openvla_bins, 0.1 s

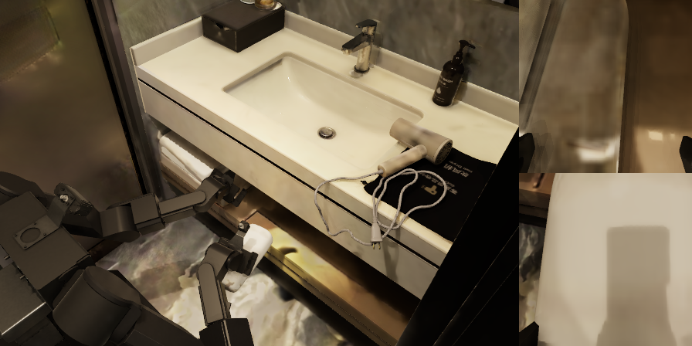R -52 251 1284, 30 17 94, 87 35 -35, 78. L -96 51 1532, 33 1 95, 78 56 -28, 99. Base. Camera 760, 0 -70 -71

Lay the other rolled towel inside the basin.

128 128 128 128 128 128 96 127 128 129 128 127 128 253 128 128 128
